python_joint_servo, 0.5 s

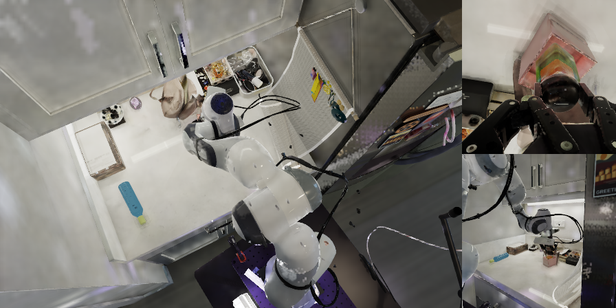R joints 11 17 -17 -124 20 160 -26, 650 -69 98, 37 2 -93, -5 100 0, 45. Camera 92 186 1379, 28 -19 -94, -56 -83 0
arm.servo_j([0.199, 0.288, -0.302, -2.158, 0.352, 2.789, -0.461])
arm.gripper.move(0.045)

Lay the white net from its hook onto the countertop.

arm.servo_j([0.191, 0.275, -0.291, -2.181, 0.353, 2.809, -0.473])
arm.gripper.move(0.072)
